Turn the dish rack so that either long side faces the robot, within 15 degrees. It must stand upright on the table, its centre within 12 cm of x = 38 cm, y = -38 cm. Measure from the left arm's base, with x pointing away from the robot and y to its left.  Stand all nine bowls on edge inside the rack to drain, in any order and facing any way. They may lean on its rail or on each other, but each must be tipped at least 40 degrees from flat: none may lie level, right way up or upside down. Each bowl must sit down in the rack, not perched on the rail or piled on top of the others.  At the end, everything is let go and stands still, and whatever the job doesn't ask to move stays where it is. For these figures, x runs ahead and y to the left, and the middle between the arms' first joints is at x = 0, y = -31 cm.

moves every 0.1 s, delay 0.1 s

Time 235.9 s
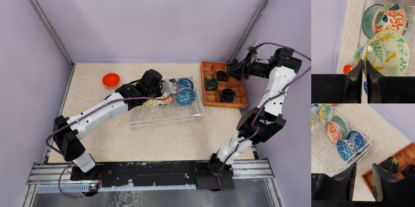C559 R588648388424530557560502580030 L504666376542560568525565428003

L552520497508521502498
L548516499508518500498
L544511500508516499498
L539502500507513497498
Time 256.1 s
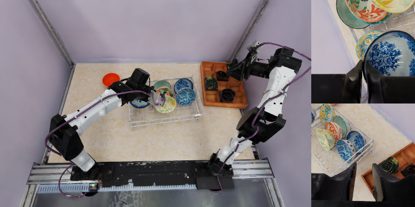C559 R588648388424530557560502580030 L493678378544574550471565430004

L511496511510502494497
L511489511510501493497
L509484510509501494497
L508482509508501495497
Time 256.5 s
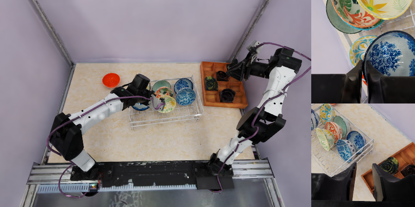C559 R588648388424530557560502580030 L493685379545573551470567431004

L507481508508501495497
L507481507507501495497
L506481506507501496497
L505481506506501496497
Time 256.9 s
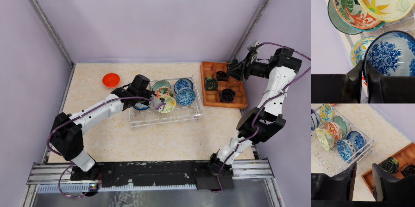C559 R588648388424530557560502580030 L494685380546572553471568432004

L505482505506501496497
L504484504505501497497
L503485503504501497497
L501488501503500498497
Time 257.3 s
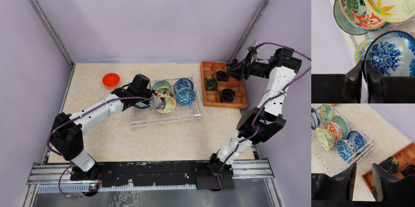C559 R588648388424530557560502580030 L495683381547569555472570435004

L501490500
L500492500
L500496500
L500498501
